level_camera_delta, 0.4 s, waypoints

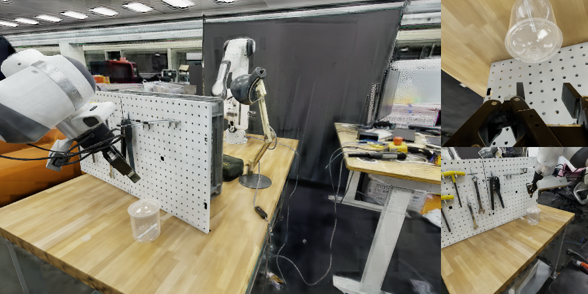R -240 266 554, 45 85 27, -56 3 83, 46. Camera 473, 1 31 95, 100 -2 0

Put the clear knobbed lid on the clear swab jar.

done
